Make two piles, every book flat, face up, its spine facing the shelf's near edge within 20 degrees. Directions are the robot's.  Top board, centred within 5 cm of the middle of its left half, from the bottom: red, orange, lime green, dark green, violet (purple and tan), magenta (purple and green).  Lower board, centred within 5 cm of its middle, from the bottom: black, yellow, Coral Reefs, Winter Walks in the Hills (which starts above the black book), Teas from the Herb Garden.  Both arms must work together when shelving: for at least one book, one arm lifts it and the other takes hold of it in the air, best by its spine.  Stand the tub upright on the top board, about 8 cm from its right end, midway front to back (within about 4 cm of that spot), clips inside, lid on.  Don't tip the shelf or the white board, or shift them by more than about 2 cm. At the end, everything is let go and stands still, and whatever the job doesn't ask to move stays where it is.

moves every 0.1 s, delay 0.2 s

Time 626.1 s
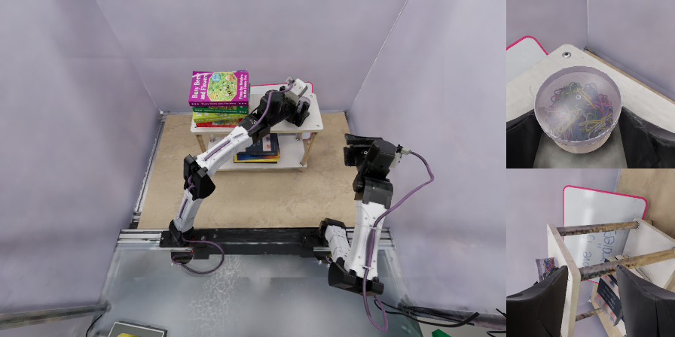C560 R587647364524537589516589458048 L551644403575512565566500425074

L501496501501500499509
L501496501501500499509
L501496501501500499507
L501496501
L501496501
L501497501
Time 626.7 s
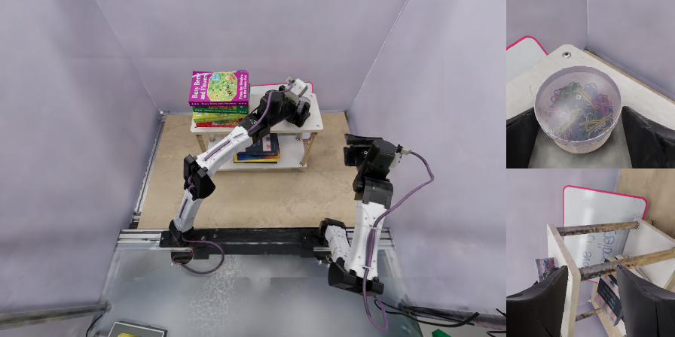C560 R587647364524537589516589458048 L551644403575512565566500425082

L492497493
L484498486
L475498478
L469491473
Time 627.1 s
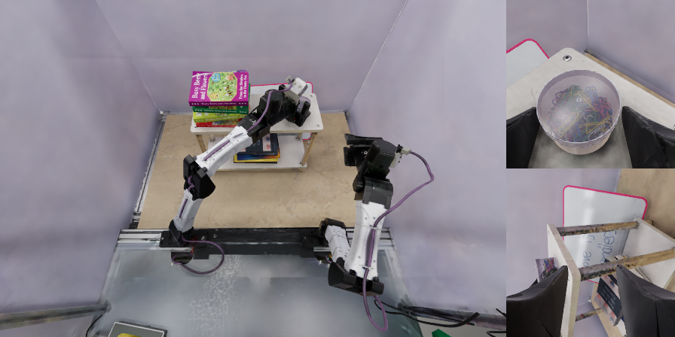C560 R587647364524537589516589458048 L551644403575511565566500425082

L470489469
L474488467
L480489463
L486492462
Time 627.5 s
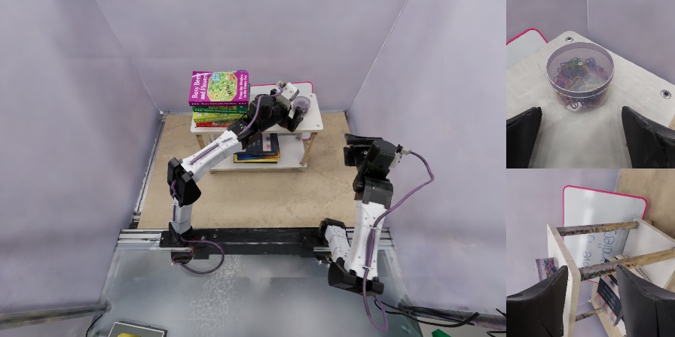C560 R587647364524537589516589458048 L541641395575512566566500425082

L493494461
L497499472
L497503479
L496506483
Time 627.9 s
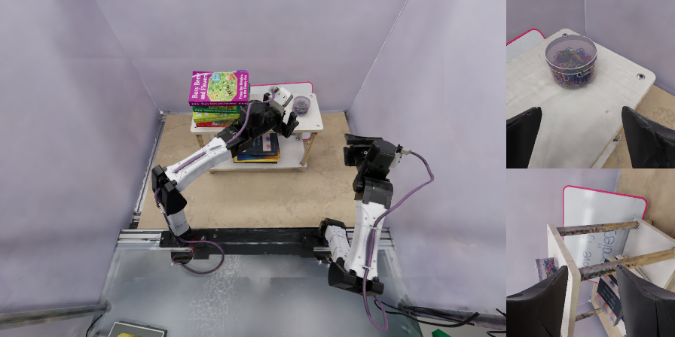C560 R587647364524537589516589458048 L537637385575510565566500425082

L496508482
L497506481
L497503482
L497505484
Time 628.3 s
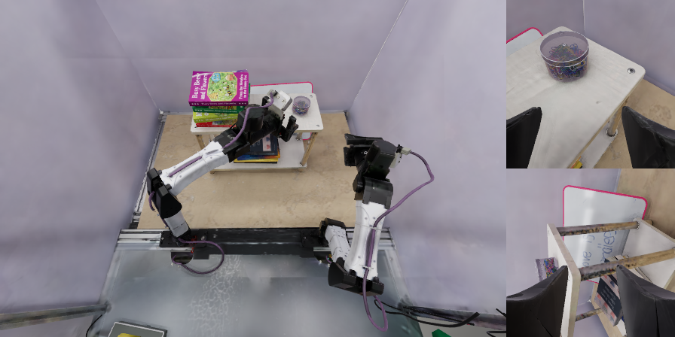C560 R587647364524537589516589458048 L536636380575509566566501425082

L498508485
L499510485497501502500
L499510486497501502500
L499511489497501502500
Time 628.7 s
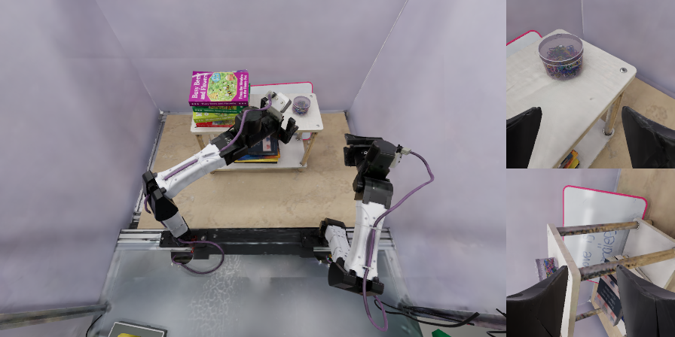C560 R587647364524537589516589458048 L535634377575508566566501425082

L499513491497500503500
L499515492497500503500
L500516493497501503500
L500516493497501503500
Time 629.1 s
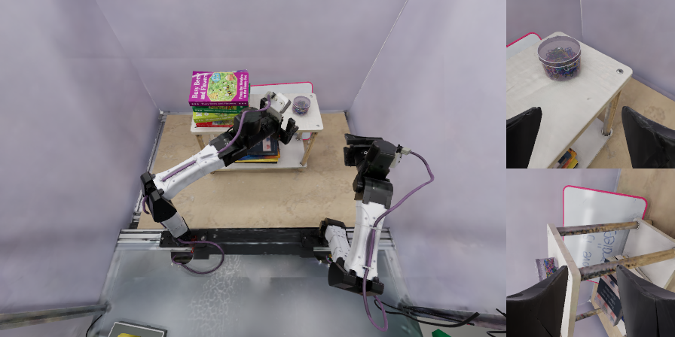C560 R587647364524537589516589458048 L534632376575507566566501425082

L500515493497501503500
L501512494497501502500
L501507495
L500504498
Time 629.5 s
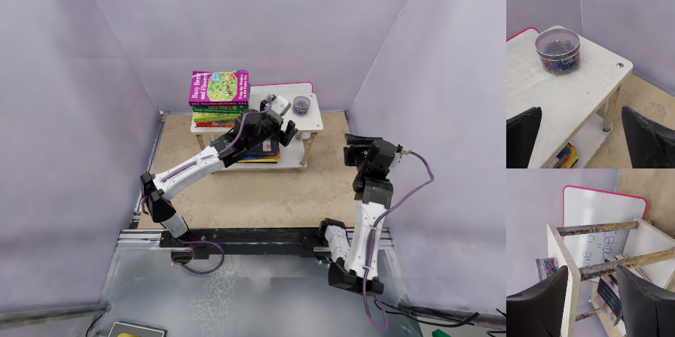C560 R587647364524537589516589458048 L534635375575509566566501425082

L499502500
hold
hold
hold
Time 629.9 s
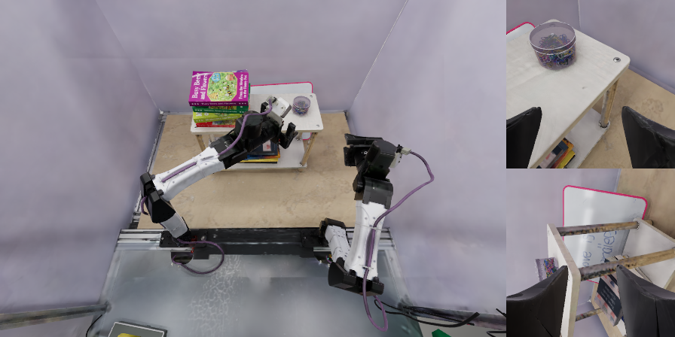C560 R587647364524537589516589458048 L534636374575511565566500425082

hold
hold
hold
hold
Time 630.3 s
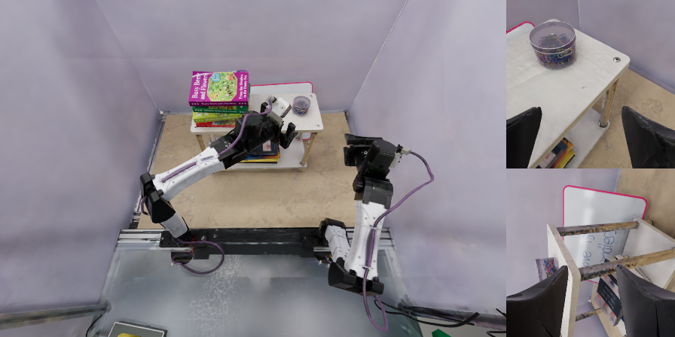C560 R587647364524537589516589458048 L534636374575511565566500425082

hold
hold
hold
hold
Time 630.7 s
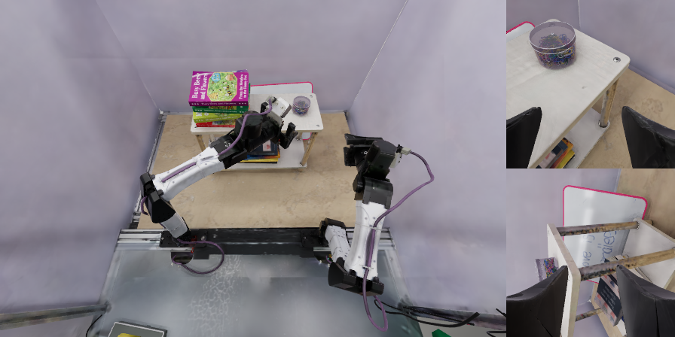C560 R587647364524537589516589458048 L534636374575511565566500425082

hold
hold
hold
hold
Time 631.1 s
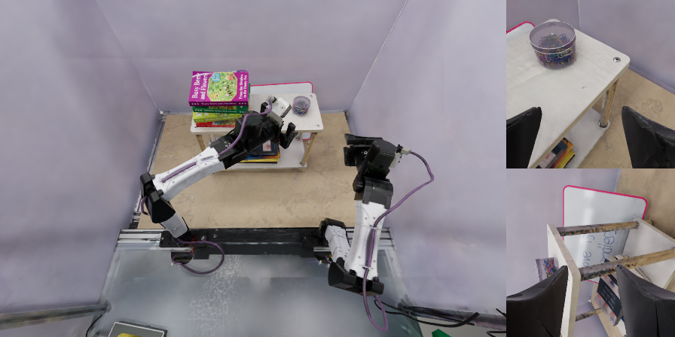C560 R587647364524537589516589458048 L534636374575511565566500425082

done
